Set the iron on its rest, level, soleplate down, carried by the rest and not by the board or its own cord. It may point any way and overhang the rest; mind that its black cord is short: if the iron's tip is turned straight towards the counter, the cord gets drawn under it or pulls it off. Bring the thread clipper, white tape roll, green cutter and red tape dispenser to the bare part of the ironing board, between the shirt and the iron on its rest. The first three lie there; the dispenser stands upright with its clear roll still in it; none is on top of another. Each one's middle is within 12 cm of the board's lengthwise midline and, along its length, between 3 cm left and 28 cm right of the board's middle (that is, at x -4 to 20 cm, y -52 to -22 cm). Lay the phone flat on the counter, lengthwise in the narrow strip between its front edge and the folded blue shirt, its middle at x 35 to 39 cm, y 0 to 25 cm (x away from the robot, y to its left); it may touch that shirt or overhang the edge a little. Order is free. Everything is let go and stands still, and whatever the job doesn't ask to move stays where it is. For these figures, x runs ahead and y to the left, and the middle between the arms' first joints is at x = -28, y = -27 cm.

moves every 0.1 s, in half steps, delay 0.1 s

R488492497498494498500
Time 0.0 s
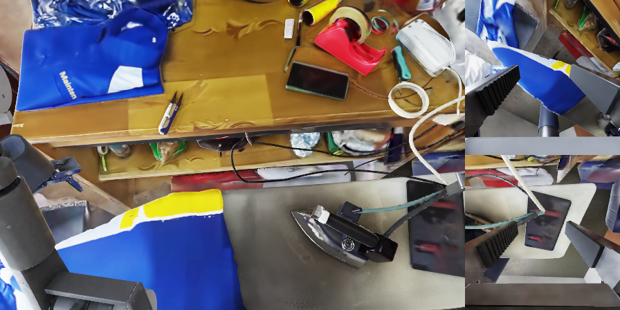C570 R623666288498600493600503505074e650631239 L421654280500600491574506567075e442627238

R468482498498486498500 L502496504
R436466495492470496500 L502496504
R412452490488458491500
R392456491488454491500e433448563
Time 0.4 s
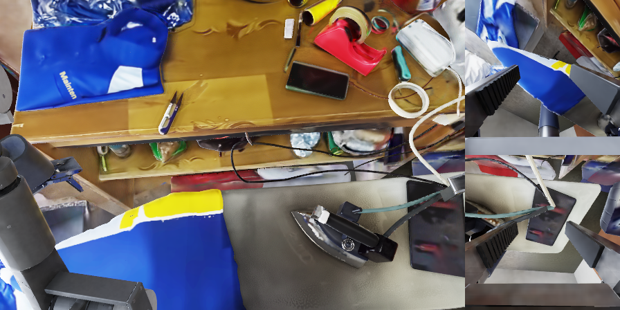C570 R613661286504599486598499522074e643627245 L421654280500600491574506567075e442627238

R380468488488452491500e421448556
R379478486489452489500
R373484484488452491500
R371488482486452491500
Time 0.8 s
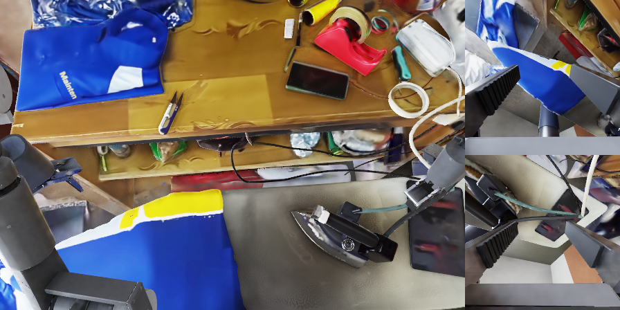C570 R590657282518596479584496554074e625618255 L421654280500600491574506567075e442627238

R371490482486454491500
R375488480488456491500
R379486480488456491500
R397488483490462494500
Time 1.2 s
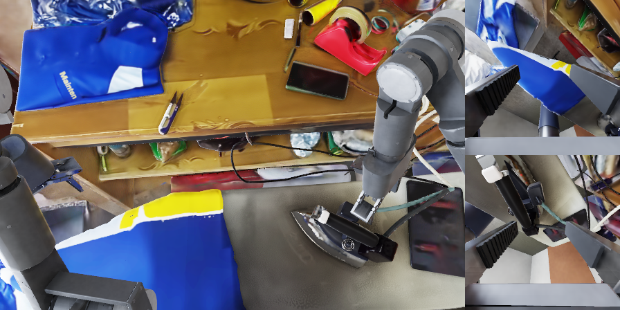C570 R564656278534591477560498580074e601607258 L421654280500600491574506567075e442627238

R415490486492470494500
R442492489496480496500e446454499
R460492492498488500500e470466502
R482494499500492500500
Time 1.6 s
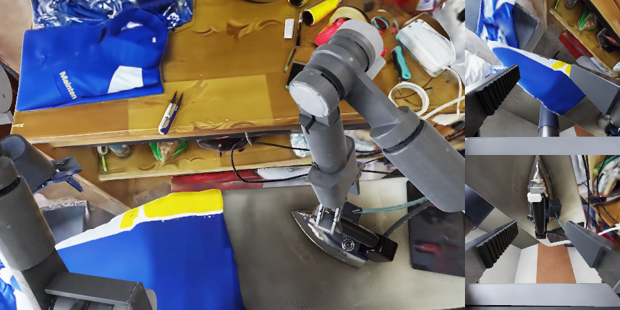C570 R554655276539589477551500586074e590600258 L421654280500600491574506567075e442627238

R490496499
R492498500
R492498500
R492496500
R492496500
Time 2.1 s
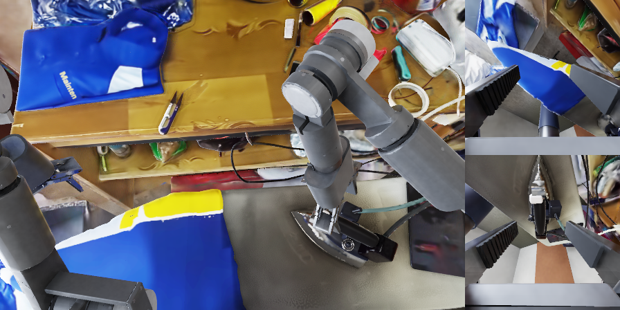C570 R554655276539589478549500587074e589599258 L421654280500600491574506567075e442627238

R496498500
hold
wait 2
R508510494500500500488
R519522487500500500488
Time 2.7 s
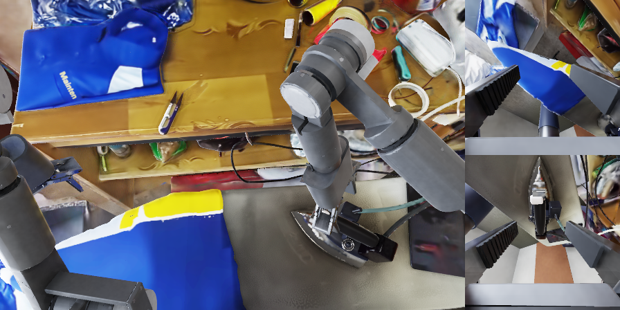C570 R553655276539590480548499588071e590601257 L421654280500600491574506567075e442627238

R533540478500500500492
R543554472
R539556476
R531550480
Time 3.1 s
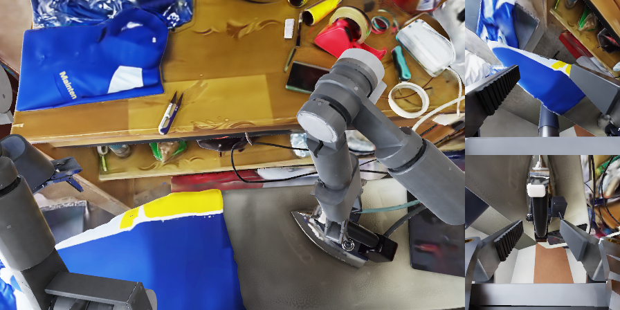C570 R561666271539590480548499588061e597610256 L421654280500600491574506567075e442627238

R523546487
R518544493e524518495
R512532493e518510499
R510522497
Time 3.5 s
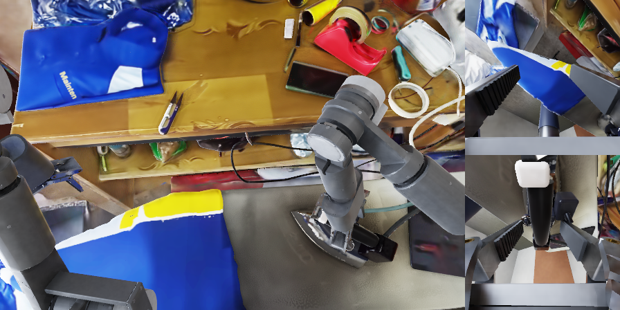C570 R564673269539590479548499587061e602614254 L421654280500600491574506567075e442627238

R504512498500498500460
R502504498500498500460
R502502500500500500460
R500500500500500500471
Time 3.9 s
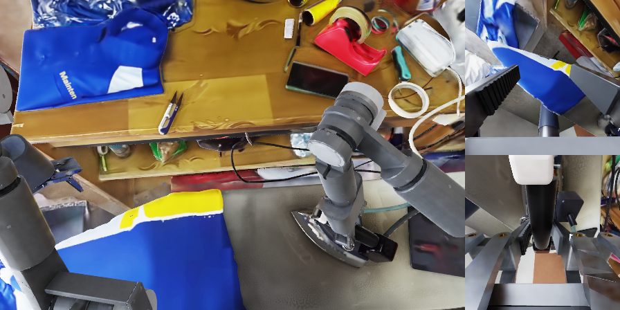C570 R564674269539590479548500588030e603615254 L421654280500600491574506567075e442627238

R500500500500500500470
R500500500500500500470
R500490500
R498478500
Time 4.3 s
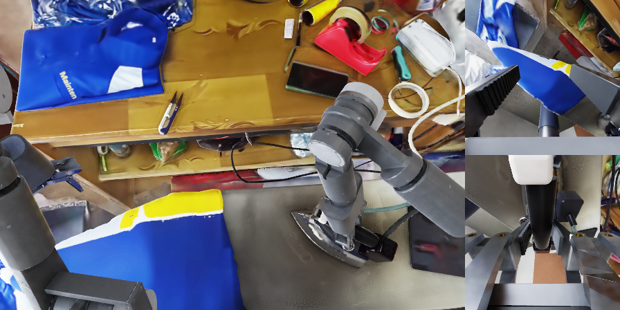C570 R564674269539590479548500588031e603615254 L421654280500600491574506567075e442627238

R496468500
R498462502
R496470500
R496480500
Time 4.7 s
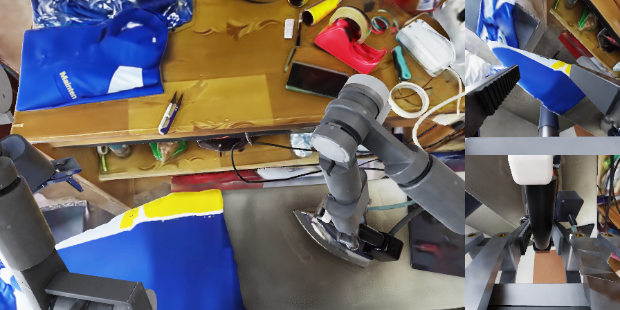C570 R565668269540590480548499588031e602613255 L421654280500600491574506567075e442627238

R498490502
R498496502
hold
hold
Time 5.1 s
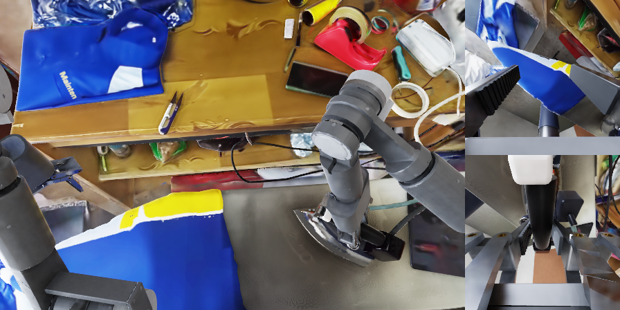C570 R564667269539590480548499588030e603613256 L421654280500600491574506567075e442627238

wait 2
R516500501
R534504502
R560504507
R580502510
R587500512
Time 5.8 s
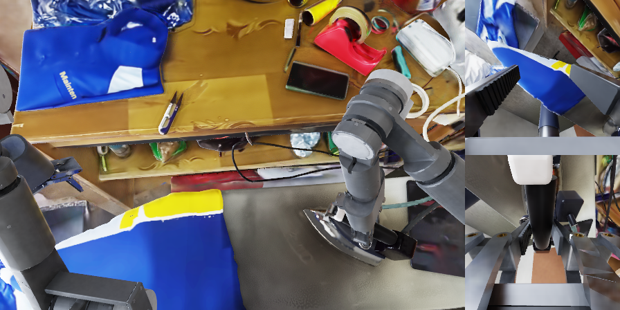C570 R575667270539590480547499588031e612614256 L421654280500600491574506567075e442627238

R589500512
R589500512
R591500513
R589500512
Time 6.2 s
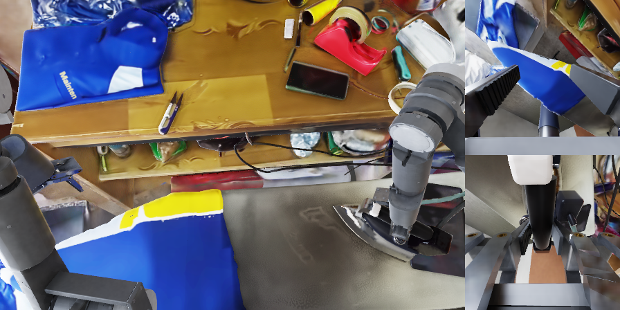C570 R593667272539590480546500589031e628615256 L421654280500600491574506567075e442627238

R587502512
R589502512e582484496
R589500512e582480494
R589498512
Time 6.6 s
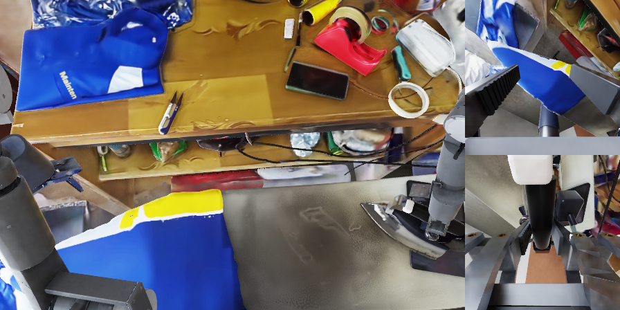C570 R612667275538590480546501589031e646613254 L421654280500600491574506567075e442627238

R586498510
R564506507
R544514504
R526522501
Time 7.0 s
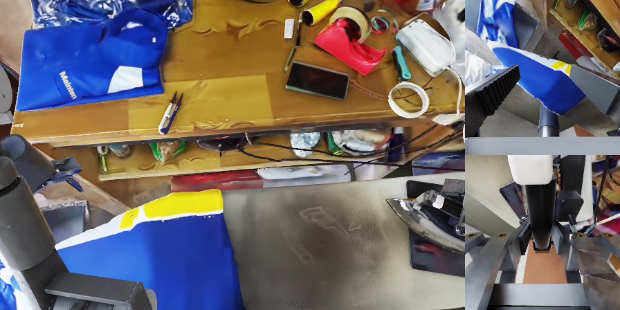C570 R623668276538590480546500589031e655612252 L421654280500600491574506567075e442627238

R518526499
R510522499
R504520498
R502512498
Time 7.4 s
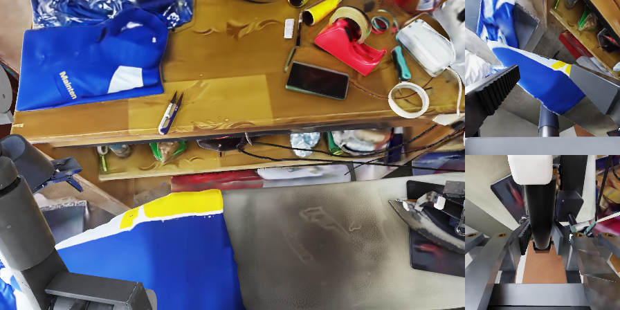C570 R625672277538590480546500589031e658613250 L421654280500600491574506567075e442627238

R502504498
R502502500500502498530
R502502500500502498530
R502502498500502500527
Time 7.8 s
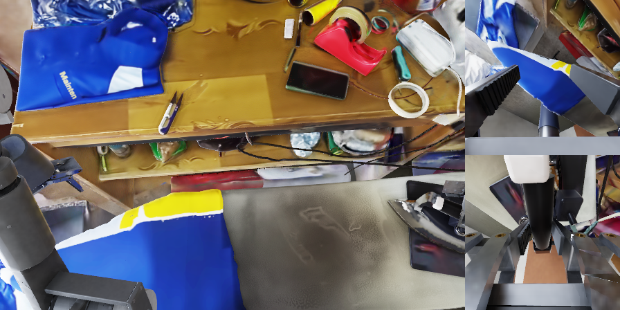C570 R625673277539590480547499588051e657613250 L421654280500600491574506567075e442627238

R500500498500500500509
hold
hold
hold
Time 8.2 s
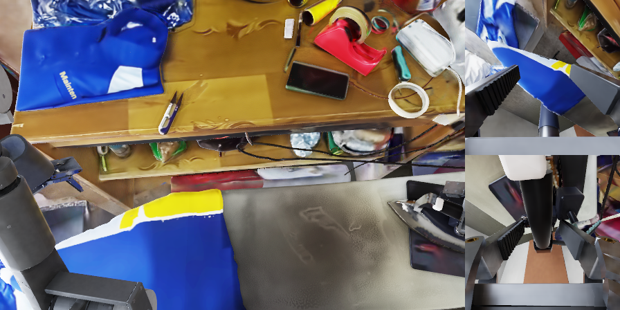C570 R626673276539590479547500588058e657613250 L421654280500600491574506567075e442627238

hold
hold
hold
hold
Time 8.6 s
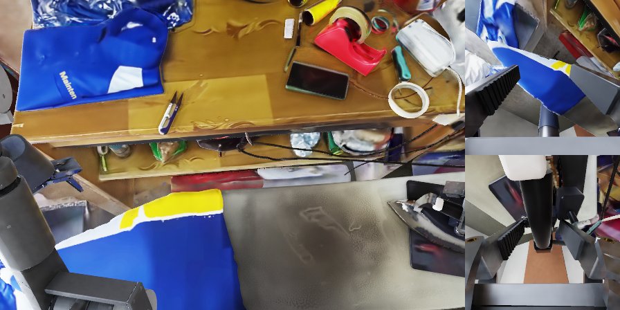C570 R626673276539590479547500588058e657613250 L421654280500600491574506567075e442627238

hold
hold
hold
hold
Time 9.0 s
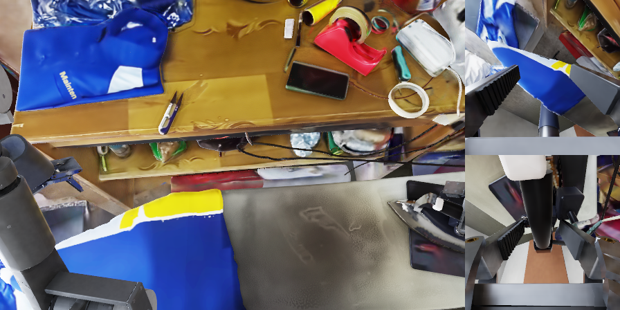C570 R626673276539590479547500588058e657613251 L421654280500600491574506567075e442627238

R492484504 L511500515500508500477
R484468509 L524500531502516500477
R469440520 L547500558504532498485
R456418530 L564500581506546498500
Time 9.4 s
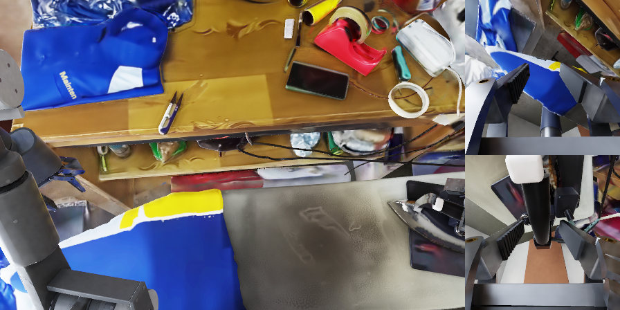C570 R622664279540589479548499588058e653609254 L428654289500600494585503552049e443624241

R447434561511524513500 L572500592506552498500e487474525
R444456585521548523500 L575500596506554498500e474468531
R449470594523554525500 L567500597508554500500
R449478600525554525500 L571500598508556500500
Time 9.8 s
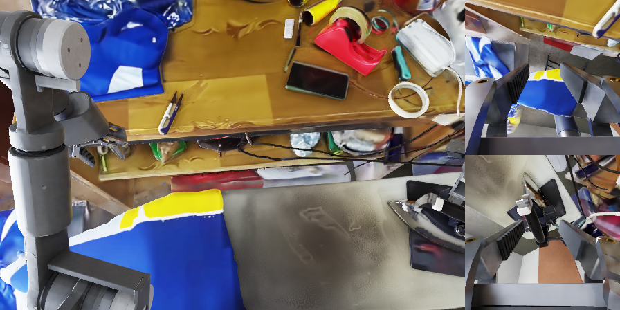C570 R611655297519597483575497566058e647604259 L444655311501600500599499512050e441616247

R455482606525554523483 L573500596506554500500
R463484608523552523483 L571498596506552500500e476428545
R470490611517544515489 L558496579506544500500e472430541
R478496615514540507500 L537496566506536502500
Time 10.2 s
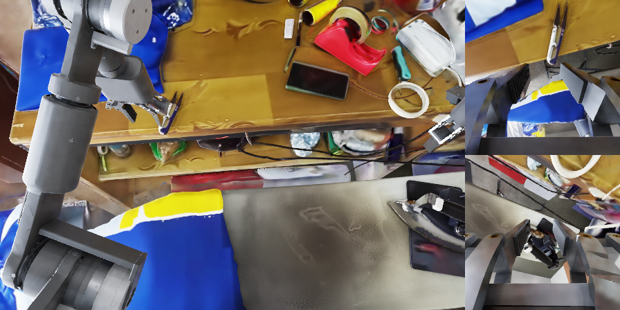C570 R605654318503600494593499537039e642601262 L458656328503600504598498478050e440606253

R480496613512536505500 L526496545504522502500
R485498609512534505500 L515496527502512502500
R486496589510528504500 L509498512500506500500e481478511
R488496572508522502500 Le474488507
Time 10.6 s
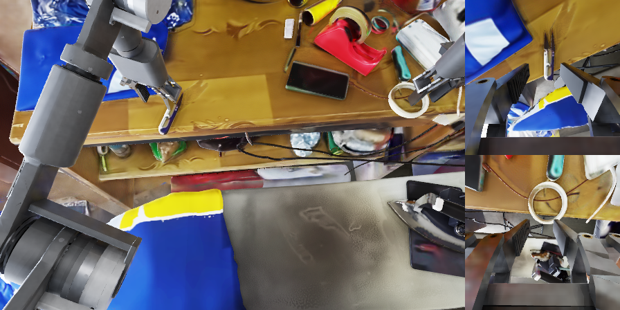C570 R602654341500600503599499511040e633593267 L464655334504600505594498466050e439598257

R492496548504516502500 L488498501
R493496526502508502500 L494498500
R495498512
R496498502
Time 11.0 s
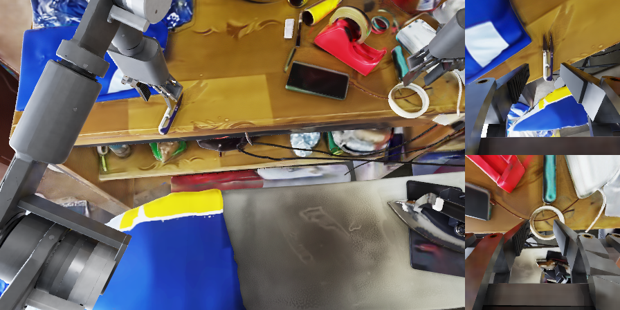C570 R601654348500600506600500503040e628587269 L462655335503600506594499466050e436597258

hold
hold
L504518500
L510536501
L512546499500498500500
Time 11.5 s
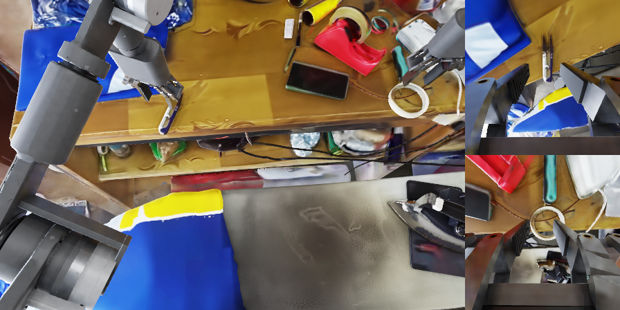C570 R601654348500600506600500503040e628587269 L463658335503600506594499466050e436598258

L514548501
L508544498e488506499
L504538496e480504501
L492530500
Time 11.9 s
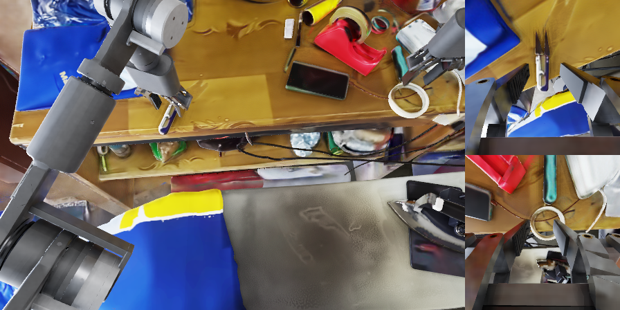C570 R601654348500600506600500503040e628587269 L465667335503600506594499467050e436601257

L496524500
L498514498498498500460
L498506498498498500460
L500500500500500500463
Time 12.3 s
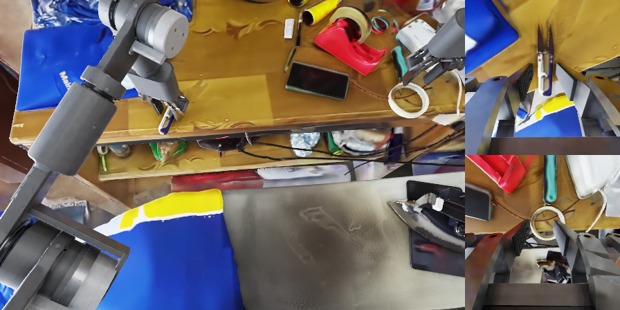C570 R601654348500600506600500503040e628587269 L464671335502600505595499468024e435601256

L500500500500500500477
L500500500500500500477
L500500500500500500477
L502484500
L502468500
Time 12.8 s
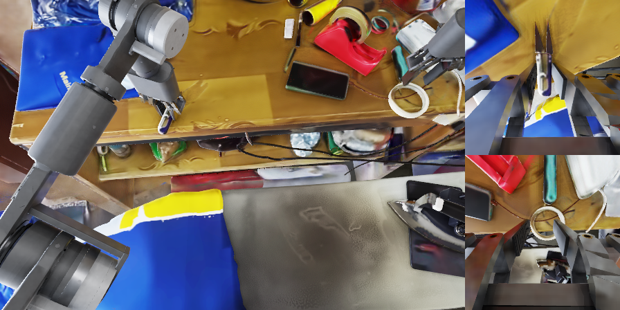C570 R601654348500600506600500503040e628587269 L464669335502600505595499468024e434600257

L502454502e486476509
L502446500e481472511
L494458502
L498474502
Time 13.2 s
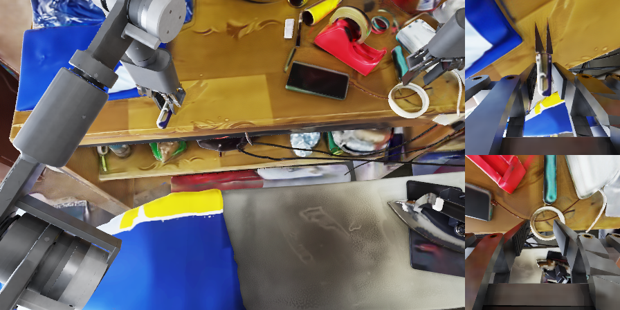C570 R601654348500600506600500503040e628587269 L465660335503600506595499468024e433596258

L500490502
hold
hold
hold
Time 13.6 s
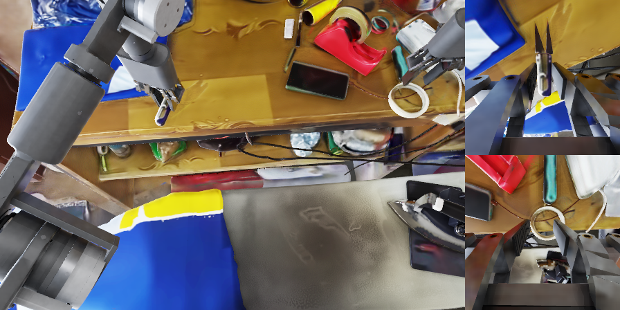C570 R601654348500600506600500503040e628587269 L465659335503600506595499468024e433597258

L509504486500502500490
L517510473
L541518444500506500490
L564520419500510500490
L575524408500512498490e503566470
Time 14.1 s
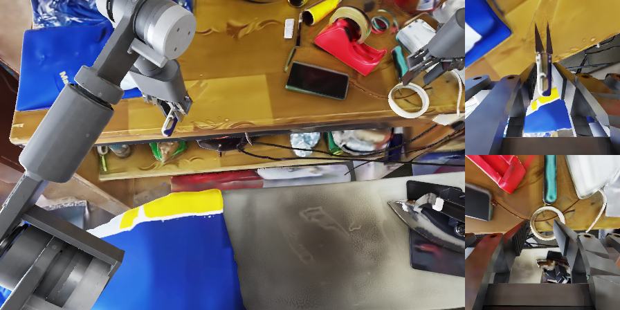C570 R601654348500600506600500503040e628587269 L473661324503600506594499465024e434605255

L577526402500514498490e503560470
L571526401500514500490
L575526402500512500490
L575530400500512500490
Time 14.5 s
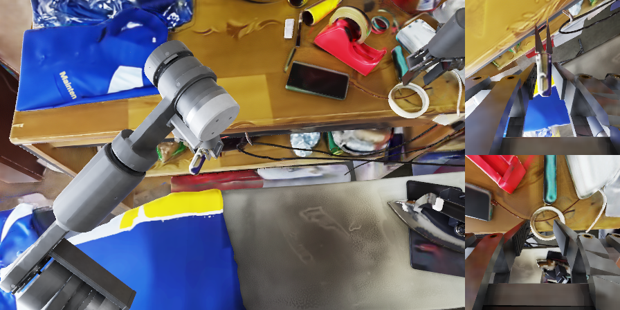C570 R601654348500600506600500503040e628587269 L489665304504600506590499457024e437618248

L573532398498514500490e515542471
L569538397498508500490e514540469
L563542401
L561550397
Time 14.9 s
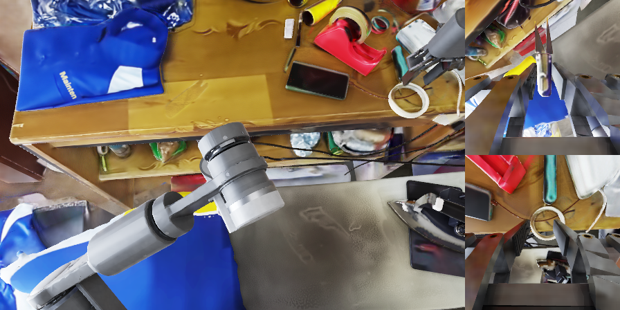C570 R601654348500600506600500503040e628587269 L503673283503600506588500453024e442627240

L561552395
L561552395
L561552397
L551556410
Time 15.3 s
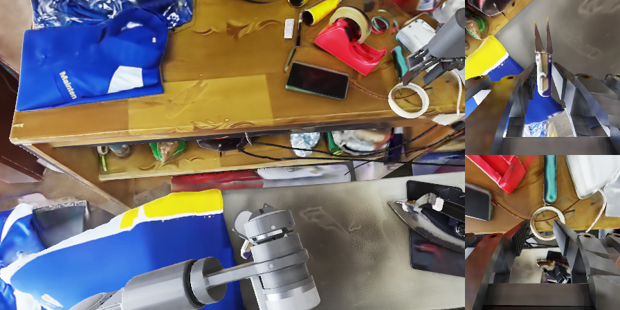C570 R601654348500600506600500503040e628587269 L515684262503600506588500453024e449637229

L540558424e528546429
L520554451e519540435
L512552467
L503540484
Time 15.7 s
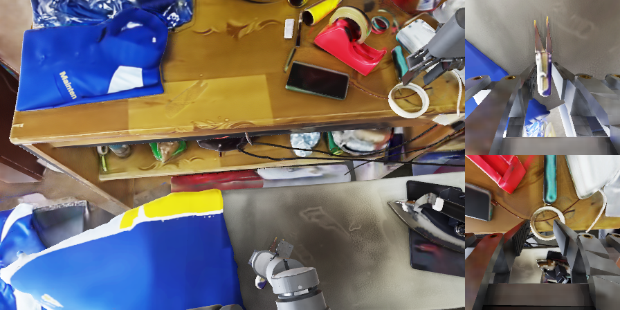C570 R601654348500600506600500503040e628587269 L521695251504600505588499452024e452644218

L498528494
L498514500500500500520e507512476
L498504500500500500520e509510478
L504502494498500498517
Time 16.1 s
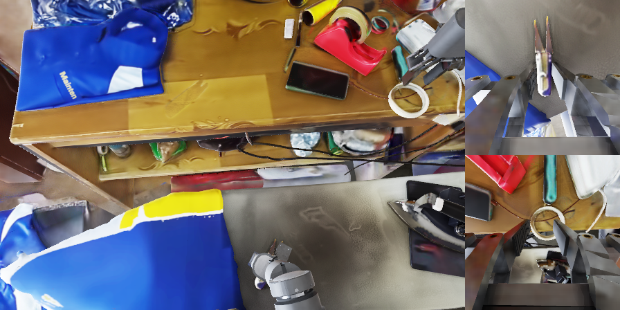C570 R601654348500600506600500503040e628587269 L521698251504600506587500452038e452646215

L502500498500500500505
hold
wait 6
R492512496 L498482506
R486522491 L496462510
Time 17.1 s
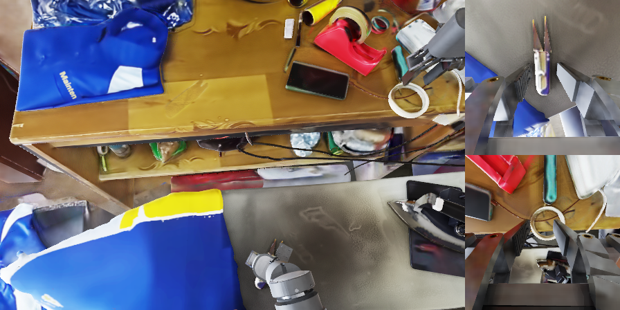C570 R601654348500600507600500503040e627588269 L521697251503600505587500452041e453645216

R477536485 L483432523
R469544482 L468408534
R477542485 L441418551498496500500e496476538
R486536491 L417436564494492502500e478476543
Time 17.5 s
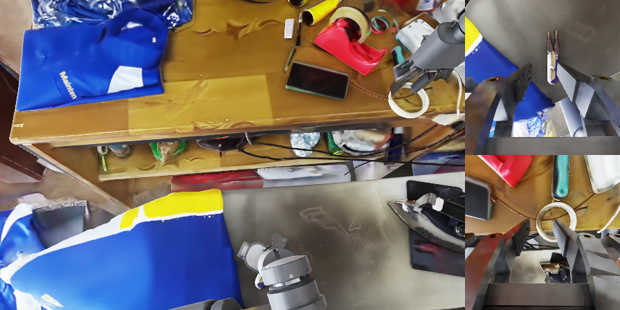C570 R595662345500600507600500503040e626593267 L511680259502600503588499453041e452641223

R496534496 L407448567492490502500
R500534496 L402450571494490504500
R502528496 L399454567496488504500
R502522498 L397456565494488504500e429458559
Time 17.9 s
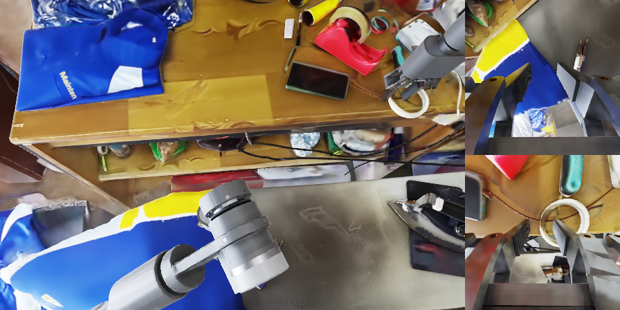C570 R595668345500600507600500503040e626596266 L490670272500600497591498459041e443635232

R500512498500500500460 L393462559496490504500e417460554
R500504498500500500460 L381462560500490504500
R500488492500500500474 L380472546500488500500
R501474486500500500492 L378478538504486500500
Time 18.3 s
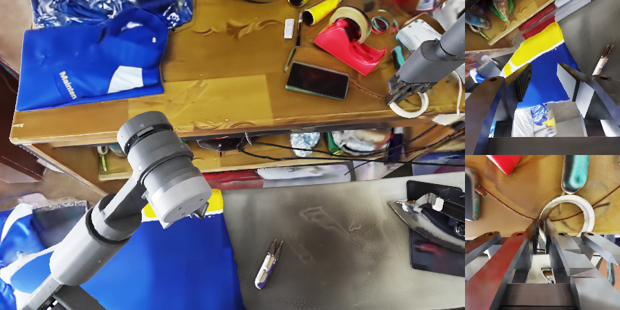C570 R595667344500600507600500503009e627598266 L466664282500600495594499466041e427630238

R501462482500500500492 L374484530504486500500
R499452476500500500492 L373486524504488500500
R499462484 L375488524504488500500
R500476492 L377490524504488500500
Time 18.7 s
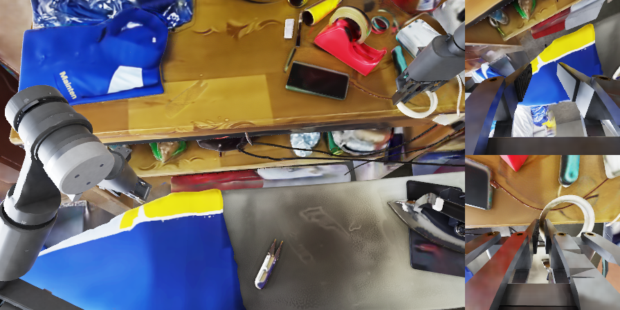C570 R594659340500600506600500503009e629598266 L440661287500600497597499474041e412628237

R500488496 L395492519502490500500
L413494514502490500500e461496488
L441494511502492500500e482500491
L468496506
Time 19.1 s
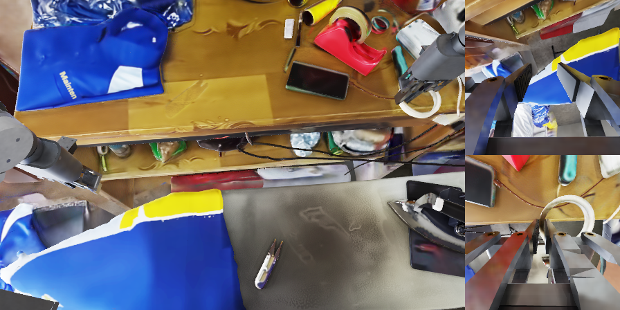C570 R594658339500600506600500503009e630598266 L425659290501600500598499480041e403627235

L484498503
L494500500
hold
hold
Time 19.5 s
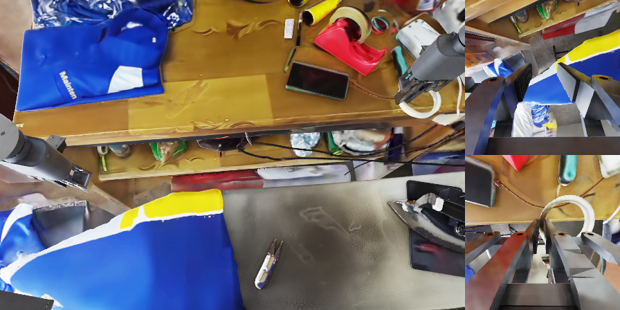C570 R594658339500600506600500503009e630599265 L423660290500600499598499480041e402627235

R491504486
R481506473
R461512442
R442516417
R435520405
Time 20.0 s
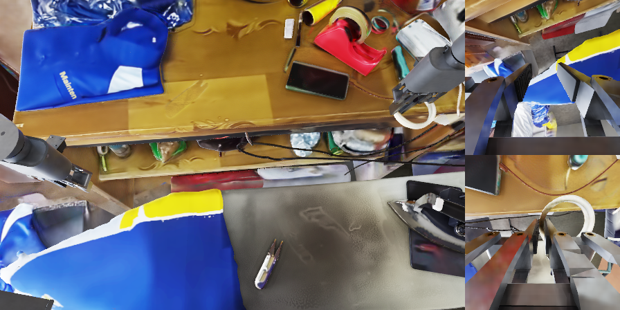C570 R587659328500600507600500502008e630605262 L423660290500600499598499480041e402627235

R431520396
R429522396
R431522396
R435536399
